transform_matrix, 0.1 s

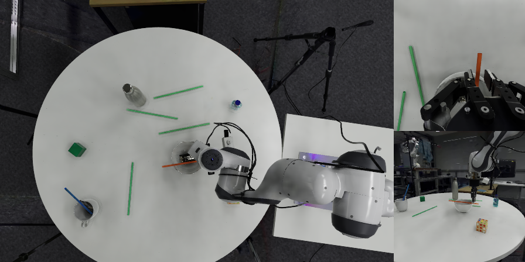R 517 -33 106, 0 -1 -100, -29 96 -1, 27. Camera 570 -38 1389, 1 -9 -100, -99 -14 0
matrix: -0.958 -0.286 -0.003 0.517 -0.286 0.958 -0.007 -0.033 0.005 -0.006 -1.000 0.106; gripper: 0.027

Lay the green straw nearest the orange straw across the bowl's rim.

matrix: -0.956 -0.294 0.005 0.531 -0.294 0.956 -0.007 -0.062 -0.002 -0.008 -1.000 0.124; gripper: 0.026
